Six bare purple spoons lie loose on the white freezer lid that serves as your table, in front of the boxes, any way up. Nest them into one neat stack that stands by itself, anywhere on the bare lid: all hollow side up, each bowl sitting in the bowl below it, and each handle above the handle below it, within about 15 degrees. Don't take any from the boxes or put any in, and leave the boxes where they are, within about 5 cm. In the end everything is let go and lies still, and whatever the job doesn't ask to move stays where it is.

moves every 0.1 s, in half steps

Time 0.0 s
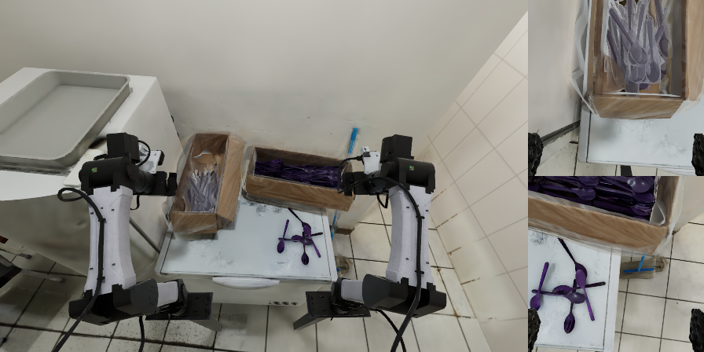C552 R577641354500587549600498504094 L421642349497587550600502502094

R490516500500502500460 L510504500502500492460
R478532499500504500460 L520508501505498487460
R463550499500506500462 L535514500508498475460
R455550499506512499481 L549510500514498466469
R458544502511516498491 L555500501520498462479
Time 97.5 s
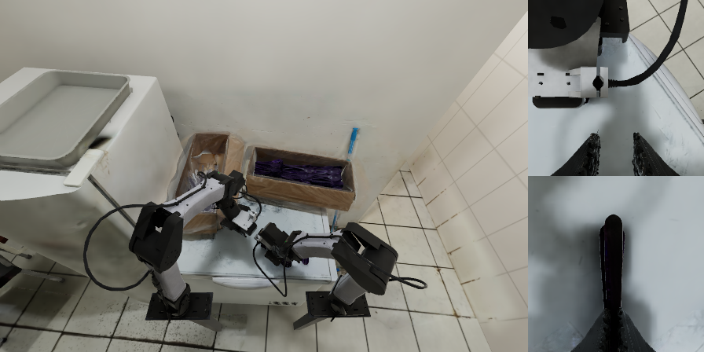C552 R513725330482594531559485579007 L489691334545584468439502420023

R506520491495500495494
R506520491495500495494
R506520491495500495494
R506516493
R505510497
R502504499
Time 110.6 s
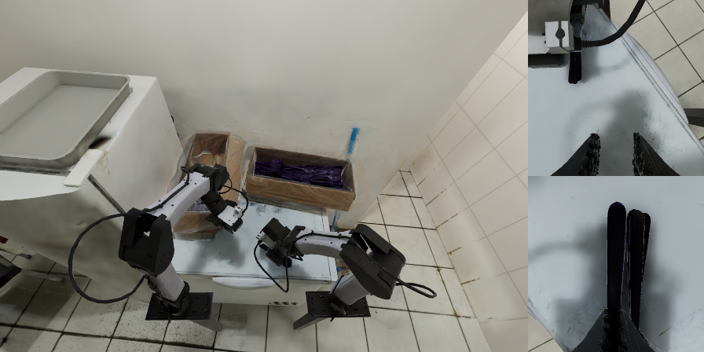C552 R513721325478596516558500581007 L478684334544584468439502421023

R517504516
R517504516498496500494
R515504514
R510502509
R507502506
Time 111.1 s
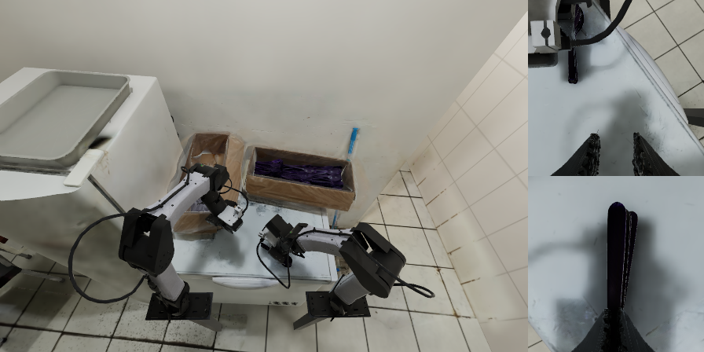C552 R515722327477596515556500583006 L478684334544584468439502421023

R505502503
R507502504
R507502504
R507502504
R505502503
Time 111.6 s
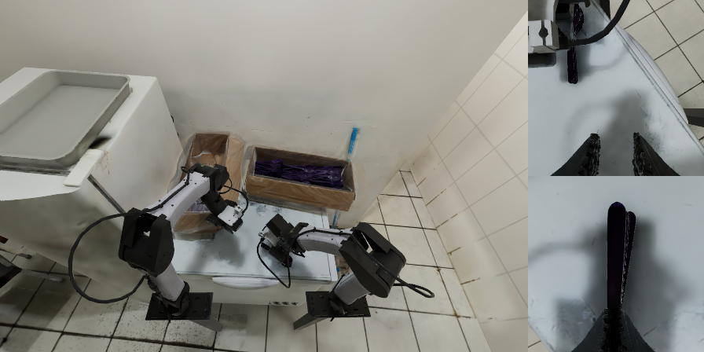C552 R515722328477596515556500583006 L478684334544584468439502421023

R504502501
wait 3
R502506499
R502510500
R502516500
R502518500
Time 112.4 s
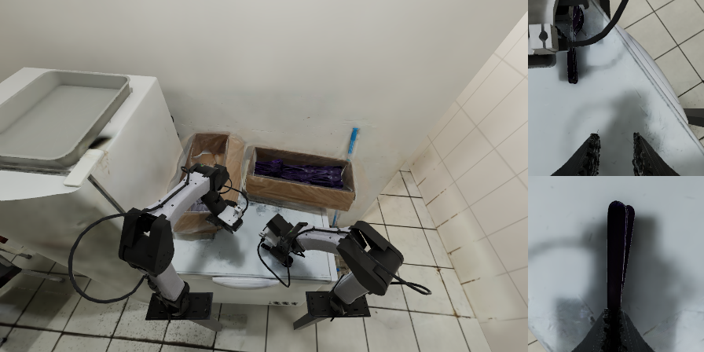C552 R516723328478597514557501582006 L478684334544584468439502421023

R500516502
R500516502
R500514500
R503512497
R505510495
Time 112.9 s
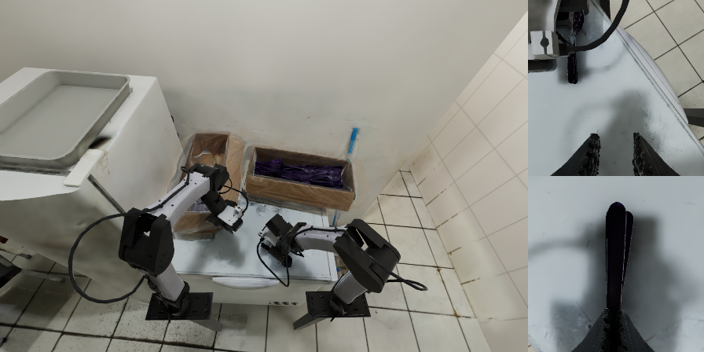C552 R515724329478596515557501582006 L478684334544584468439502421023

R505510495
R505510495
R506510493
R506510493
R505506495
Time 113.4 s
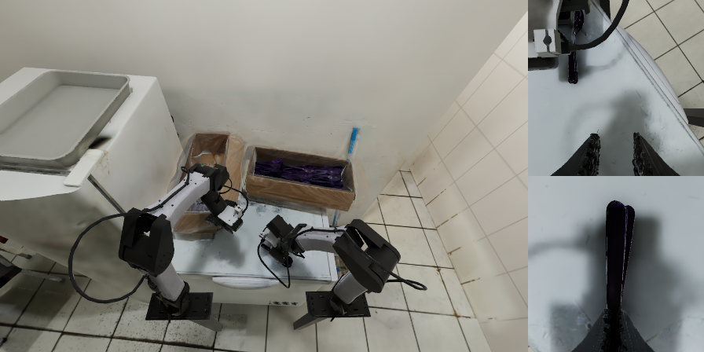C552 R516725328478596515557501582006 L478684334544584468439502421023

hold
hold
R500500500502500500518
R500500500500500498518
R500500500500500498514
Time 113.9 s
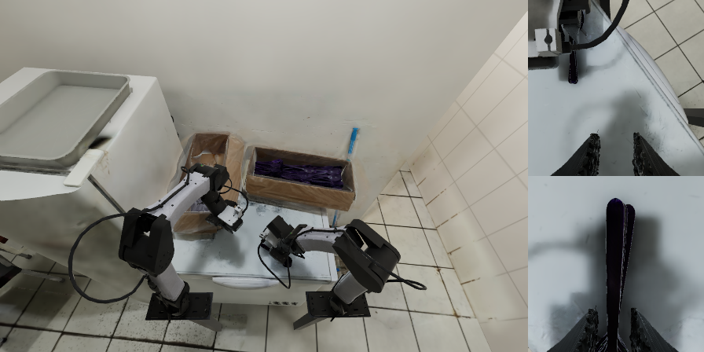C552 R516726328477596515557501582023 L478684334544584468439502421023

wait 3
R501490502
R501482502
R501466502
R497446503
R495432505503500503527
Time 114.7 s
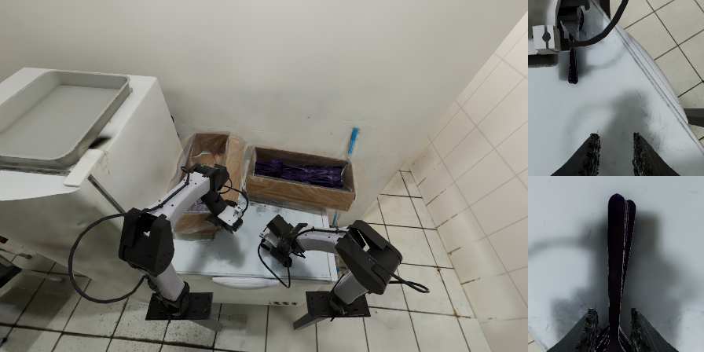C552 R516723328478597514557501582030 L478684334544584468439502421023

R495426505503500503527
R507412498502500500513
R514396491
R522396487
R529406480
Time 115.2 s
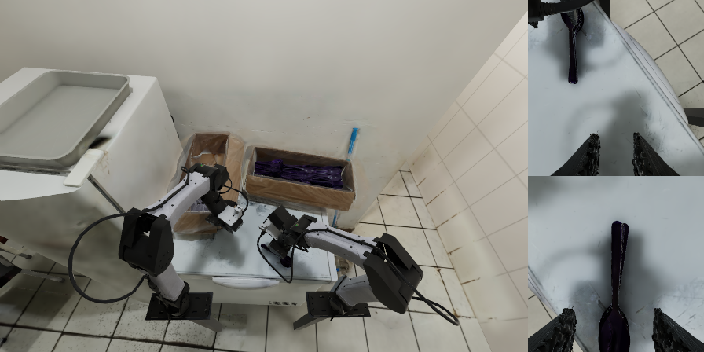C552 R515706329474595517557500583050 L478684334544584468439502421023

R531444481495500495500
R527470482496500493500
R517484488495500495500
R509484496
R504482501
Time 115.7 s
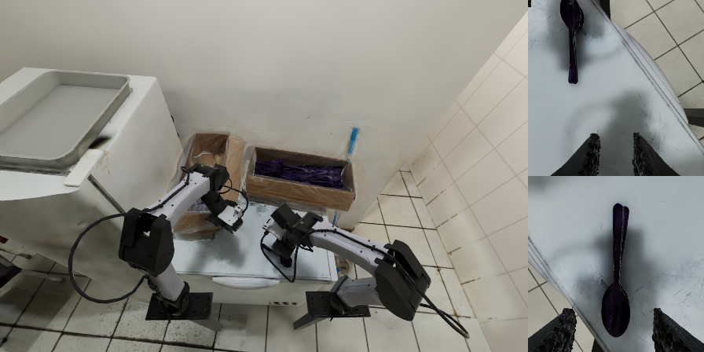C552 R519703326478596514557501582050 L478684334544584468439502421023

R501480502
R501482504
R499486504
R501492502
hold
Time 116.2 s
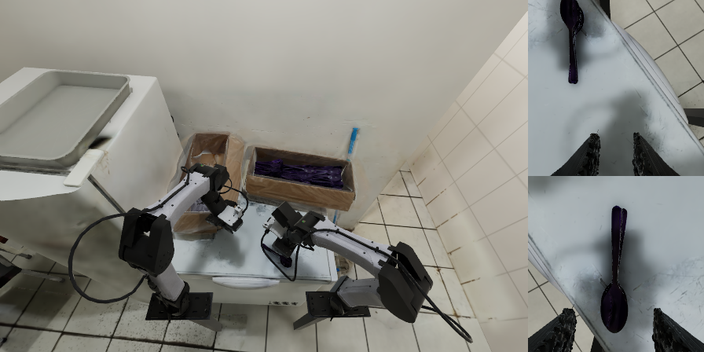C552 R519701326477596515557501582050 L478684334544584468439502421023

hold
hold
hold
hold
hold
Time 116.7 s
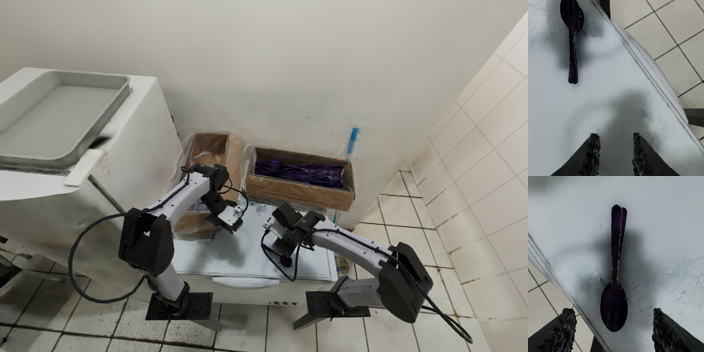C552 R519701326477596515557501582050 L478684334544584468439502421023

hold
hold
hold
hold
hold
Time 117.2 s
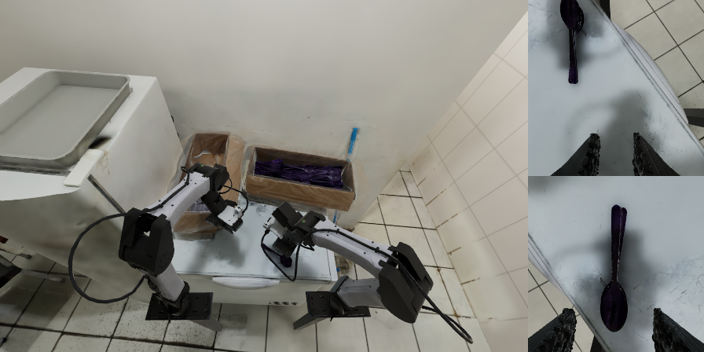C552 R519701326477596515557501582050 L478684334544584468439502421023

hold
hold
hold
hold
hold
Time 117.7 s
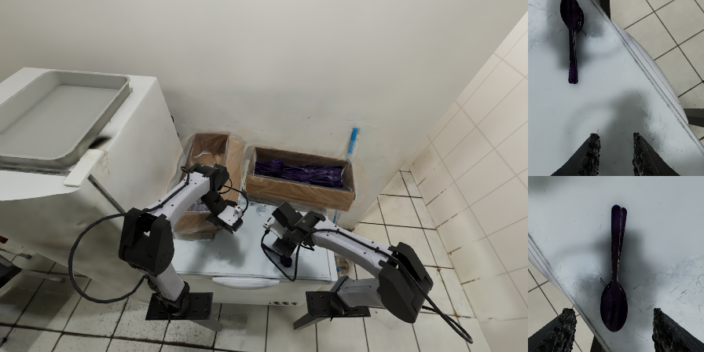C552 R519701326477596515557501582050 L478684334544584468439502421023

done
